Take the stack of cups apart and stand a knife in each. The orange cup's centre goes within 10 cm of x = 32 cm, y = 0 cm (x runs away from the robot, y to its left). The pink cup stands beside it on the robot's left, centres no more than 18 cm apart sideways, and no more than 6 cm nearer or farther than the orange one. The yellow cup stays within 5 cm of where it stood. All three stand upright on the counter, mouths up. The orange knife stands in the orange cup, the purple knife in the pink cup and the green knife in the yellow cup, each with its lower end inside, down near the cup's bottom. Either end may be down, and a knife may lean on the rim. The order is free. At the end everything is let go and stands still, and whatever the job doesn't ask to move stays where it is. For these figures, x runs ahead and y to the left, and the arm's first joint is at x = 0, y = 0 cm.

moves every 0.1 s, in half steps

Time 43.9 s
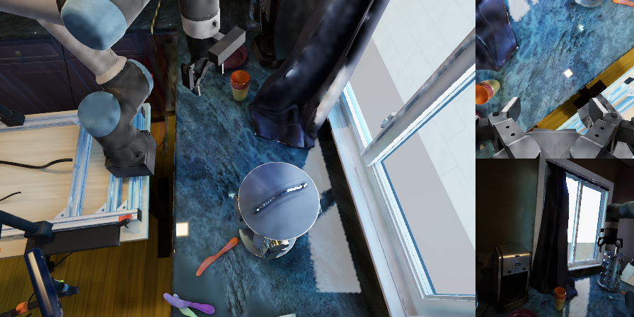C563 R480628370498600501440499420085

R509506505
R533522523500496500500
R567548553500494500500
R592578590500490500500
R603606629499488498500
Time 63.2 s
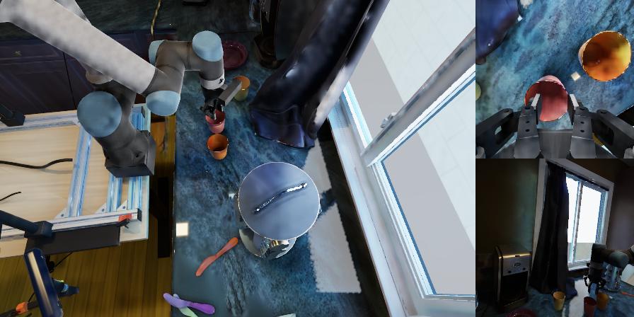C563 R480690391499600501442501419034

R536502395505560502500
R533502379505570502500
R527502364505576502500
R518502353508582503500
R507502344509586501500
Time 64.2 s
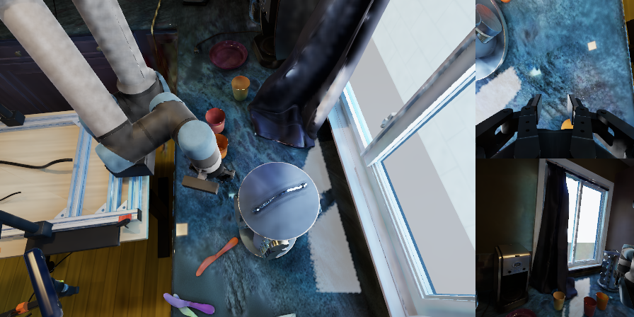C563 R480690326506599511405502531034

R439500374509574501500
R438500389508568499500
R439500408506558498500
R448502428506548498500
R458502448504536499500
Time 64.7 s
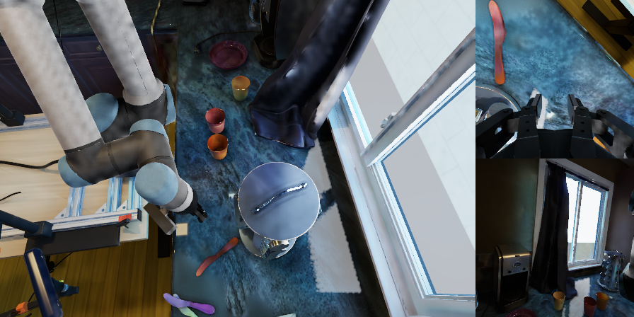C563 R467690304512599512430500571034

R475502469504522500500
R488502487502510499500
hold
hold
hold
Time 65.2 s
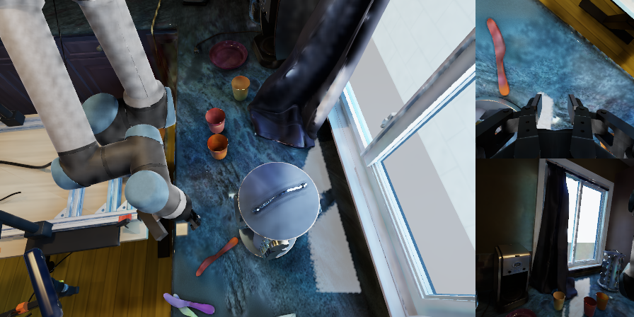C563 R465690301514598512435500576034

hold
R506504493
R523514476
R550530454
R574548438
R591566431
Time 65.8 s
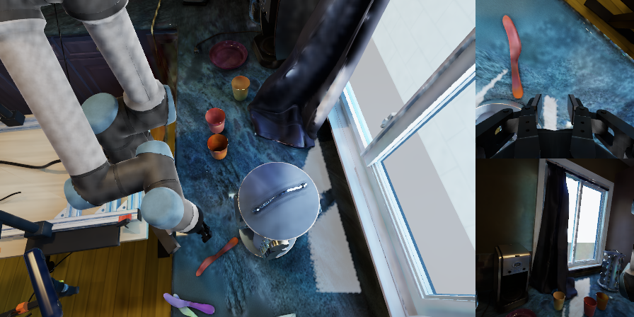C563 R474696293514598512435500576034

R599582435
R596590449
R581582465
R555556480
R527526491
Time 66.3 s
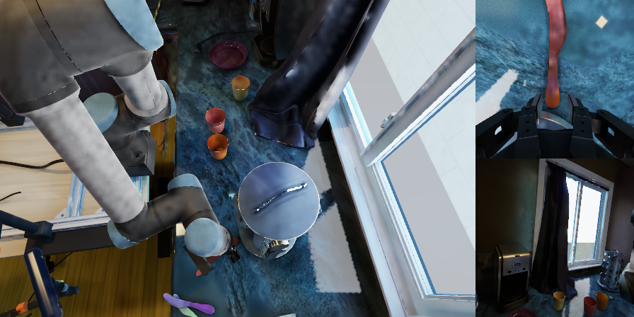C563 R491713283514598512435500576034

R507506497
hold
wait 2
R503514501
R505540502
R505552502
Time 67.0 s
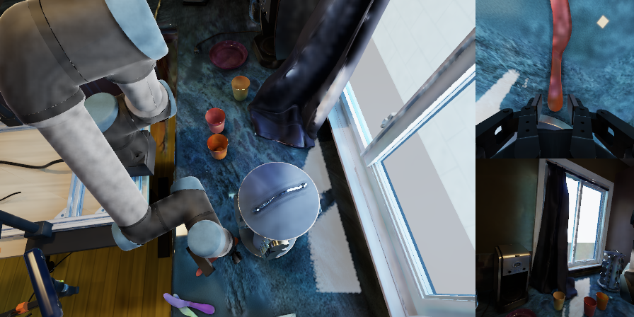C563 R492717283514598512435500576034

R503536503
R501512504
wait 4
R498500501
R498502501
hold
hold
R500502500
hold
hold
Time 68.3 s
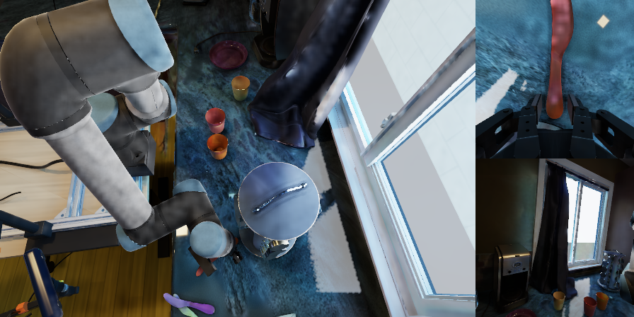C563 R492720284514598512435500576034

R500502500
R500504500
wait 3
R500502500
hold
R500504500
hold
R500500500
hold
R500498500
hold
hold
R500496500
R500496500500500500466
R500496500500500500466
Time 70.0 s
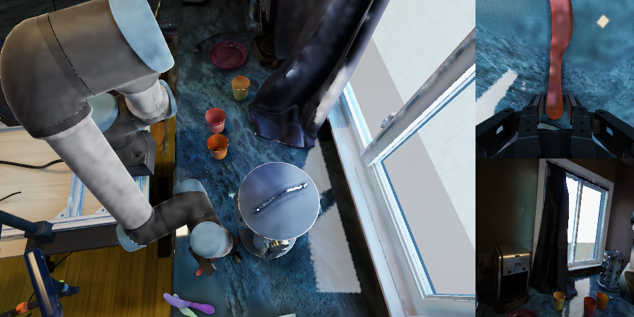C563 R492720284514598512435500576026

R500498500500500500469
R499498498500500500478
R499498498500500500478
R500498500500500500478
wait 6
R500498500
R500496500
R499486498
R499476498
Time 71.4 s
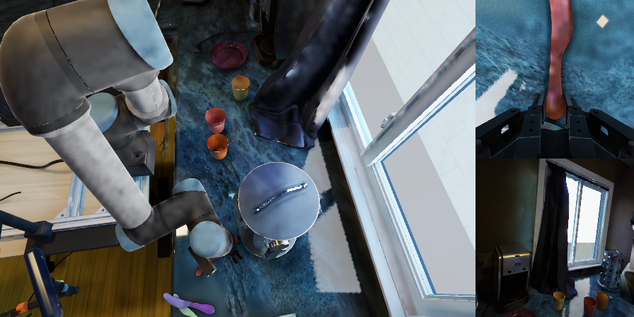C563 R492719284513598512435499576022

R488448529507496495490
R478424558516490491490
R469408579521486487490
R469406579523486487490
R467408580522486485490
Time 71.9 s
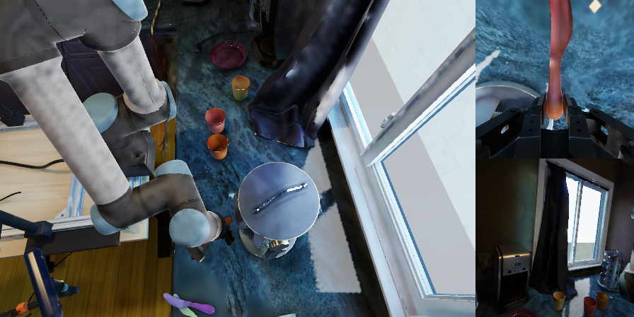C563 R487701298519595526429495570022

R467408580522486485490
R468410582521486487490
R466408582523486487490
R466408582523486487490
R467408580522486485490
